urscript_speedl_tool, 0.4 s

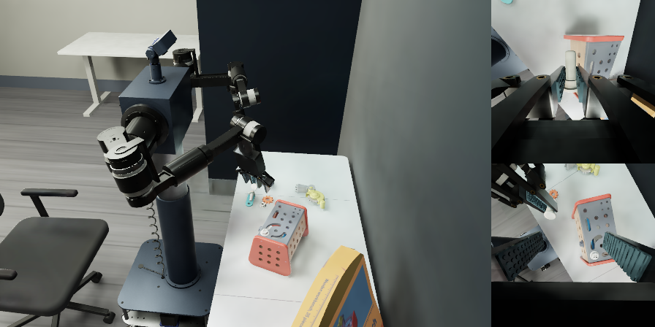R 46 882 1139, 20 93 30, 80 2 -60, 84. L 45 952 1243, 24 92 -32, 85 -36 -40, 16. Camera 1198, 0 56 83, 100 0 0

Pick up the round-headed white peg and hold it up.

speedl(in_tool([0.052, -0.106, 0.093, 0.23, 0.12, 0.00]), a=5) # right
rq_move(0) # right
speedl(in_tool([0.000, 0.000, 0.000, 0.00, 0.00, 0.00]), a=5) # left
rq_move(226) # left
